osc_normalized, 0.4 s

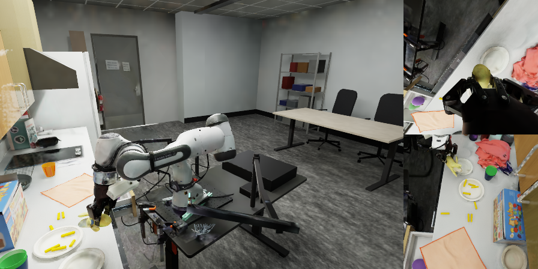R 504 153 131, 18 -5 -98, 88 46 14, 41. Camera 701 971 716, -63 -72 -30, -75 66 0

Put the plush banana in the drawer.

[-0.131, -0.273, -0.006, 0.009, 0.111, 0.059, 0.98]
